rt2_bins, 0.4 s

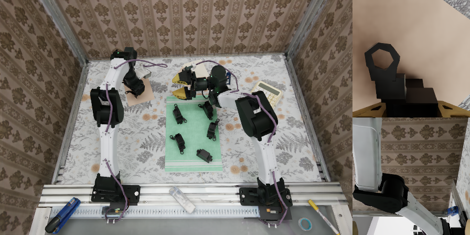R 404 60 195, -17 98 6, -4 5 -100, 77. L 497 265 42, 5 -6 -100, -64 -77 1, 30. Camera -146 -2 943, 47 6 -88, 3 -100 -5

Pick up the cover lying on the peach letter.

0 128 128 128 128 128 128 45 127 126 162 98 113 118 255
